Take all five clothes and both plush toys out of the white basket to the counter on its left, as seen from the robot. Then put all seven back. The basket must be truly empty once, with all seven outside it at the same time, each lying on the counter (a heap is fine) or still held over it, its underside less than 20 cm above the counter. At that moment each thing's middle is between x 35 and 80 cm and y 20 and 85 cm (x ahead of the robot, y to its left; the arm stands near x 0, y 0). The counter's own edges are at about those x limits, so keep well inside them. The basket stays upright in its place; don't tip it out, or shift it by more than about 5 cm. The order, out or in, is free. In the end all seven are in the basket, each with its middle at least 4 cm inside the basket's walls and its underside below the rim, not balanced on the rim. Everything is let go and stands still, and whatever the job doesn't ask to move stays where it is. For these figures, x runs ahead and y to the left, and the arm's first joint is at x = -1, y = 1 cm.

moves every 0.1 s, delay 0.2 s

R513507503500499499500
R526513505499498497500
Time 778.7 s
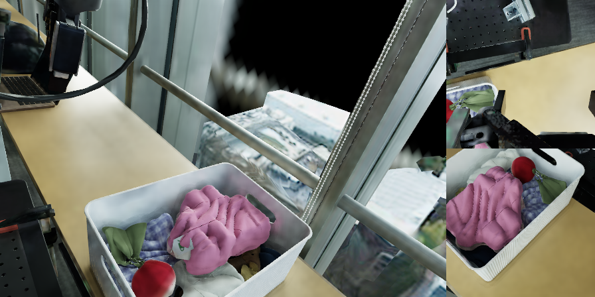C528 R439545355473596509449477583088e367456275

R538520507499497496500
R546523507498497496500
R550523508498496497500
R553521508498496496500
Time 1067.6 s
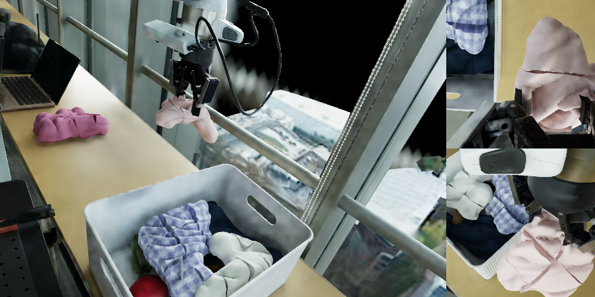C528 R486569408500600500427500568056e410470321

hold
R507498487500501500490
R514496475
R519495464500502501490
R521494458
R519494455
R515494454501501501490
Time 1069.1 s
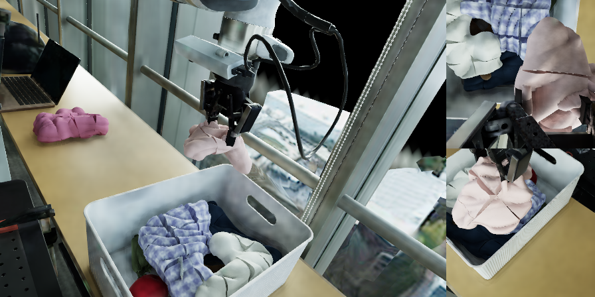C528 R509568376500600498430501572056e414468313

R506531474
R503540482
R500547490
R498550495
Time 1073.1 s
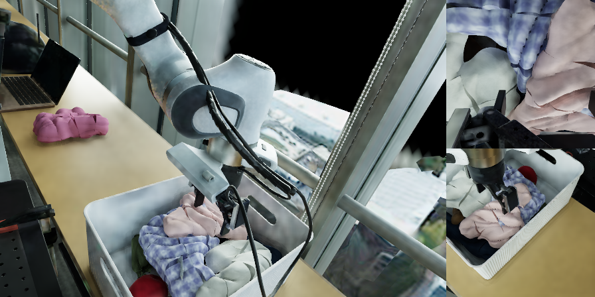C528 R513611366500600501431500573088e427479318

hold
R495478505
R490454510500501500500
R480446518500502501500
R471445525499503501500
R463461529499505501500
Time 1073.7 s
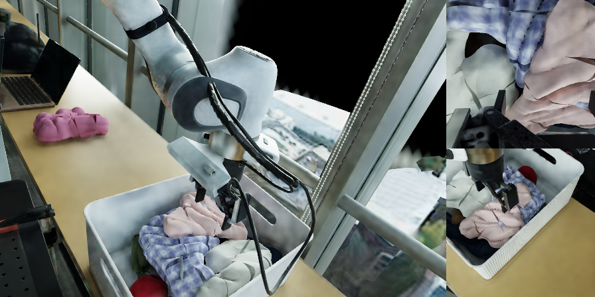C528 R512604368500600501431499572088e424476317

R459476530498505500500
R459490529497505500500
R460496528497505500500
R462498527497506500500
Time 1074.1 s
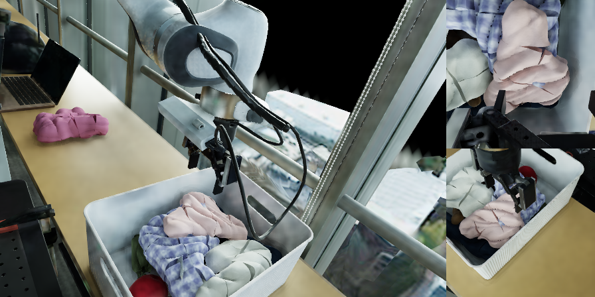C528 R501593378499600503433497574088e416471316

R464498527497506499500
R466498527497506499500
R466498527497505498500
R467499527497505498500
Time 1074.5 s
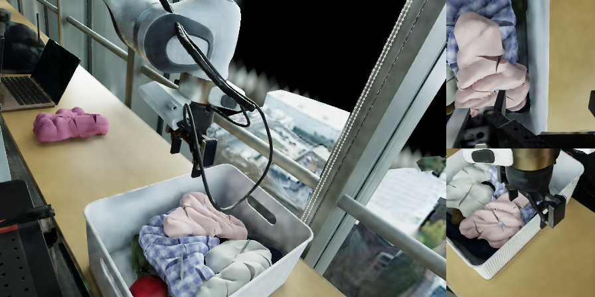C528 R489593388498600503436496577088e412469318

R467499528497505498500
R468500528497505498500
R468500529497505497500
R468501529497505497500
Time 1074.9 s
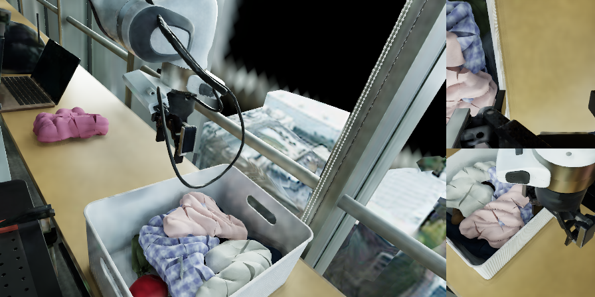C528 R478593397497600503439496579088e409469320

R468502529497505497500
R469503529498505497500
R470504529498505497500
R471505530498505497500
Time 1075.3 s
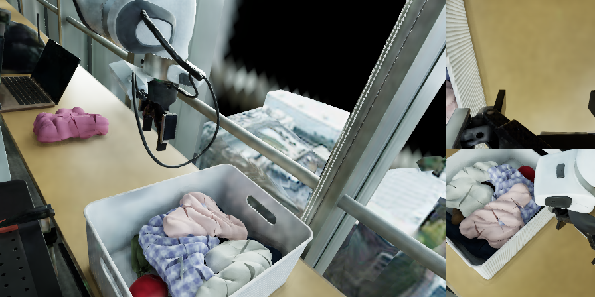C528 R467593407497600502441497581088e406469322

R471506532498505497500
R472507533498505497500
R473508535498505497500
R474509538498505496500
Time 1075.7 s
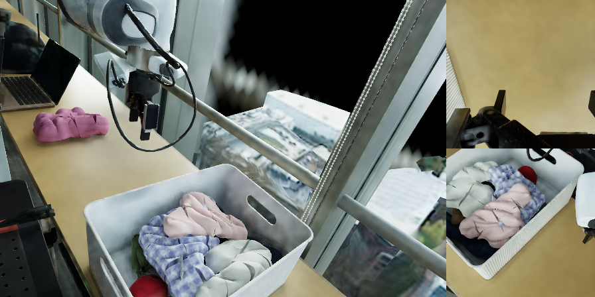C528 R455593414496600502444496583088e403469325

R475509540498505496500
R476509541498506496500
R476510541498506497500
R476510541498505497500
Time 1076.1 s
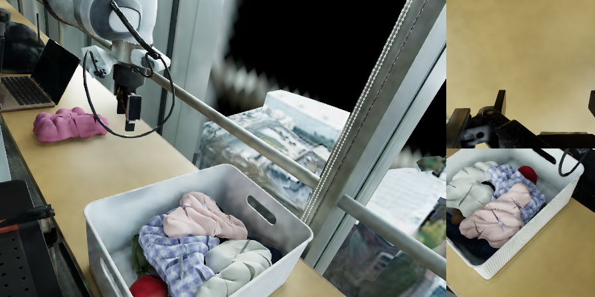C528 R444594423497600502447497585088e400470329

R475510540498505497500
R475509540497505497500
R474509540497505497500
R474509539497505497500
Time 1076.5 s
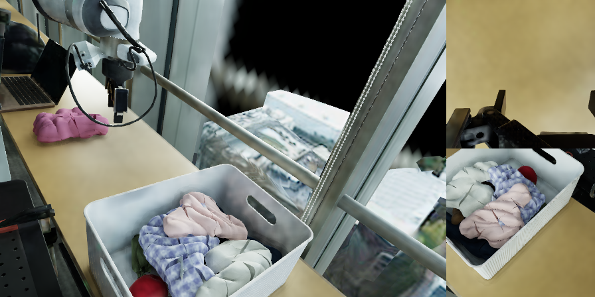C528 R433596433497600503450496587088e398473333

R473509539497505497500
R473509539497506497500
R473509540497506497500
R473509540497505497500
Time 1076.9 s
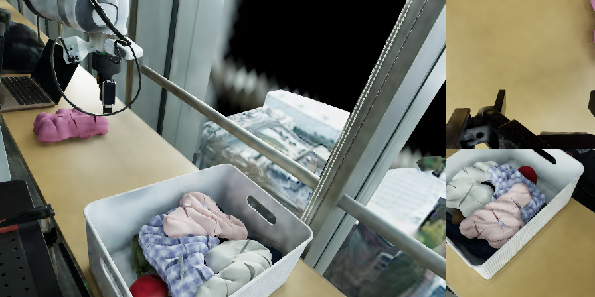C528 R422597443497600503453496588088e395477339

R473510540497505497500
R473510540497505497500
R473511541497506497500
R473511541497506497500
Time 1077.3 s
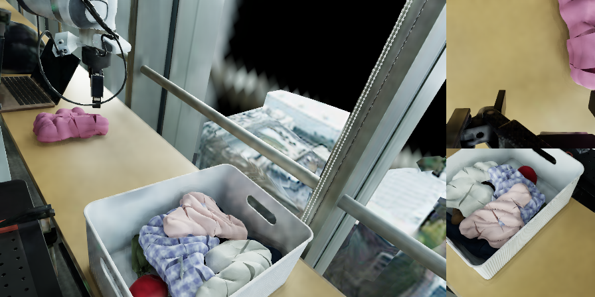C528 R412598452497600503456496590088e393481344

R473511541497505497500
R473511541497505496500
R473512542497505496500
R483511532497505496500
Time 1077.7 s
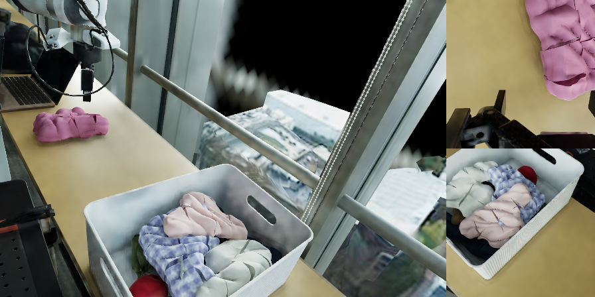C528 R401599462496600502459496591088e389487350

R485512530498505496500
R488513528498504496500
R488512527498504496500
R492511521498504496500
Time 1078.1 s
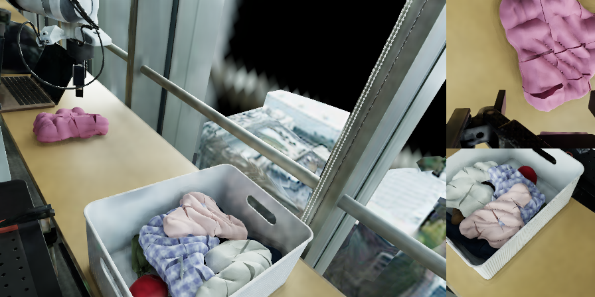C528 R393600469496600502462497592088e387494355

R493512519498504496500
R495512517498503496500
R495512516498503495500
R496511515498503495500
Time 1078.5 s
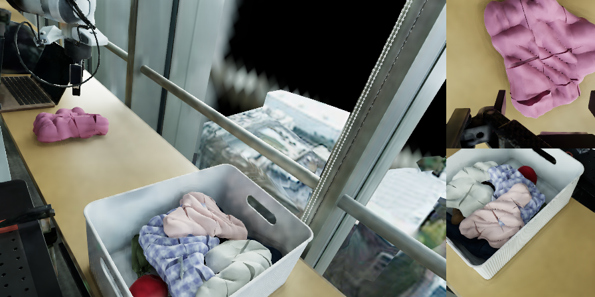C528 R389602473496600502463497593088e385499358

R496511513498503495500
R497510512498503496500
R498510512498503496500
R498510512498503495500
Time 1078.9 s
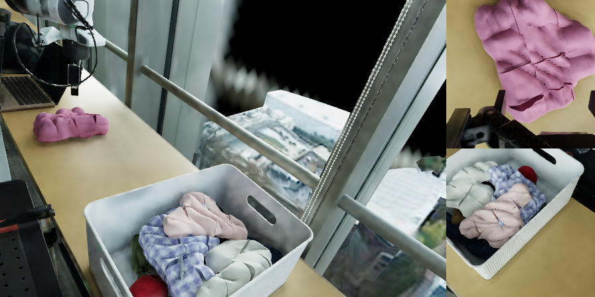C528 R387604476496600502464497593088e384502360

R499509510498503495500
R501508508498503495500
R503507506498502495500
R504506504498502495500
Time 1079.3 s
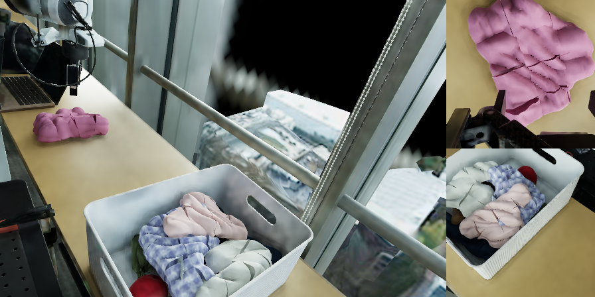C528 R385605478496600501464497593088e384505361

R504505504498502495500
R504505503498502495500
R503504505499502496500
R502502505
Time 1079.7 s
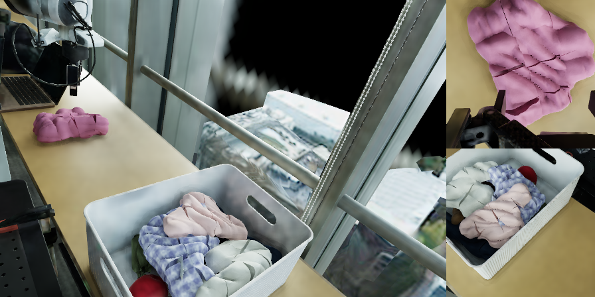C528 R385606477497600500465499594088e383507362

R502500504
R502498502
R502498501
R501498500
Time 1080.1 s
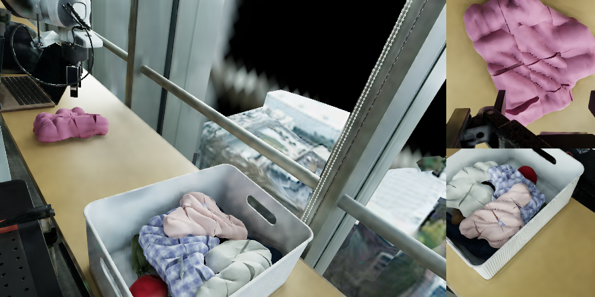C528 R386607479500600500466500594088e383509363

hold
hold
hold
hold
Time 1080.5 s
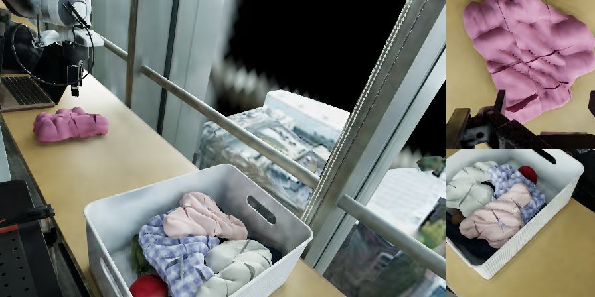C528 R386606479500600500466500594088e382509363

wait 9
R499511502503492500500
R498523506505485500500
R498532510508479499500
R498538512510476499500
R500541512509479499500
R501539510507484500500
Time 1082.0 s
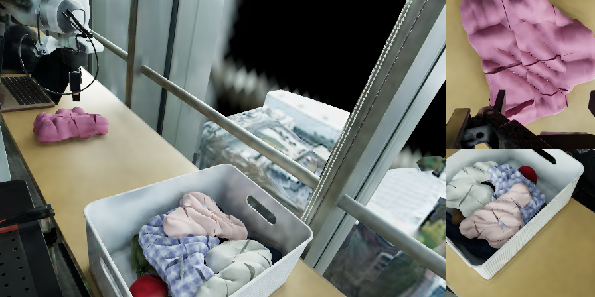C528 R385614480501600504452497588088e383511363

R502529509505490500500
R502524509504494500500
R501519510504496500500
R501517512504497500500
